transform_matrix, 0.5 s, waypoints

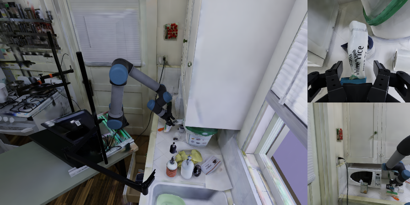R 343 -361 105, 60 -31 -74, -65 -72 -23, 57. Camera -435 -1085 1055, 50 64 -58, 79 -62 0
matrix: 0.460 -0.655 0.600 0.343 -0.625 -0.719 -0.306 -0.361 0.631 -0.234 -0.739 0.105; gripper: 0.057

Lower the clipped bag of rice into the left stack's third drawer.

matrix: 0.458 -0.657 0.599 0.350 -0.625 -0.717 -0.308 -0.363 0.632 -0.234 -0.739 0.096; gripper: 0.000
